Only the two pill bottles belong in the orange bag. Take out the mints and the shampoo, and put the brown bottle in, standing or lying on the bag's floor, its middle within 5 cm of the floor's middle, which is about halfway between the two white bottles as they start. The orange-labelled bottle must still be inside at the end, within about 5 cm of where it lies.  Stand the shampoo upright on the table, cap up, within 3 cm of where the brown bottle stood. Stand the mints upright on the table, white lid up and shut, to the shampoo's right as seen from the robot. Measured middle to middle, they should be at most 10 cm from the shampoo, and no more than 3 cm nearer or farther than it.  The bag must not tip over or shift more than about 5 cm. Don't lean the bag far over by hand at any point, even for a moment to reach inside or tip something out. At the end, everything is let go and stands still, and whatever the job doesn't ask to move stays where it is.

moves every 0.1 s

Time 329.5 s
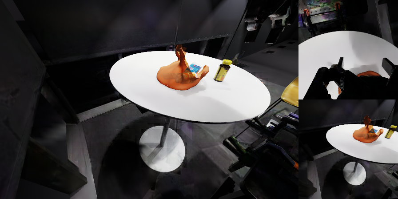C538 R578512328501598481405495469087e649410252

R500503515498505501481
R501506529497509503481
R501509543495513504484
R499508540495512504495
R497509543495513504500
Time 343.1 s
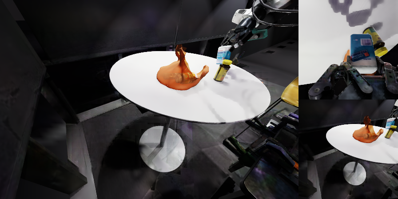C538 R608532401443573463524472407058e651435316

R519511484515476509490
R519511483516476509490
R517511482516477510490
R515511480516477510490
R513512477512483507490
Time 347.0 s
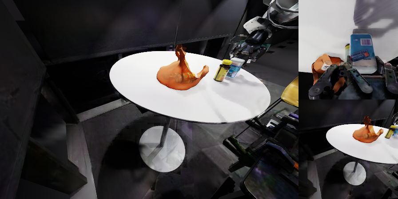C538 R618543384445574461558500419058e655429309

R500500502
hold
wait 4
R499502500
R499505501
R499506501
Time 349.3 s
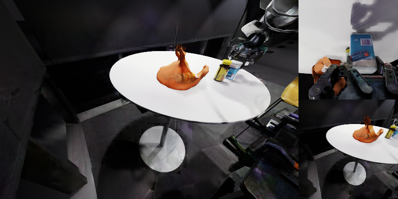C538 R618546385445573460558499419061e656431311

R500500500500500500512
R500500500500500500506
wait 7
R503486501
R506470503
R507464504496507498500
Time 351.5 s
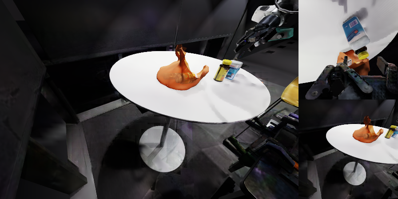C538 R620528389437571469511469406070e656425304

R489486494487527493500
R486489495488527492500
R485490495488528492500
R482492495488528492500
R482493494488528492500
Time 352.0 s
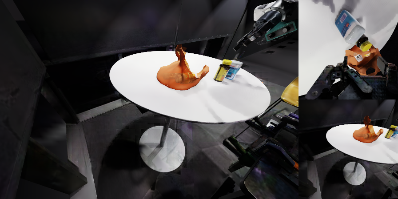C538 R614524390434572477478452415070e653421299

R480495494488528492500
R479496494488528492500
R479496494487528493500
R479497494487528493500
R481498495488528493500
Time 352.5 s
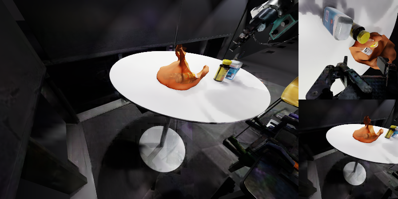C538 R606524391435574485450443435070e649419294

R481498495488528493500
R481498495488528493500
R481498494487528493500
R481499494487528493484
R481499494487528493484
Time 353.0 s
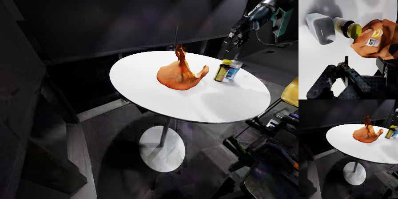C538 R598524391438578491429440463061e646417291

R483499494486527494487
R485499494485527495500
R487499495485526496500
R489500495484526497500
R489501495484526498500
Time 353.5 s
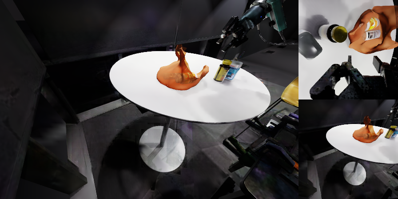C538 R592524391440580493420440497053e644417290

R488501496484526498500
R487502497484527498500
R487503497484527498500
R486503497483526498500
R486504497483526498500
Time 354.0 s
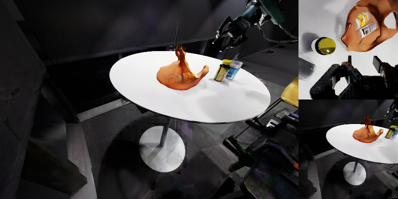C538 R587525391440580494423445532053e643417290

R487505499483526498500
R486506500483526498500
R486506501483526498500
R486506501483526499500
R486505502483526499500
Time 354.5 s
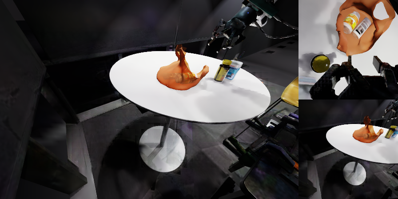C538 R582526390440580494435457563053e641417290

R486505503483526499500
R486505503483526498500
R485505503483526498500
R485506504483526499500
R486506504483526499500
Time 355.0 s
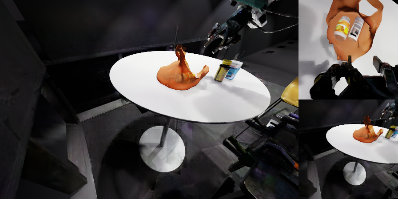C538 R577528389441580494456474586053e640418291

R487506504483527499500
R487507504482527499500
R487507503482526499500
R488507503482526499500
R482512501487521499500
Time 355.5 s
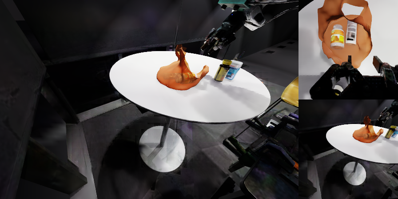C538 R573530389440580494482494598053e638419293

R476516499491516499500
R471523495494511500500
R470527492496507500500
R478523493498505500500
R483522493499505500500
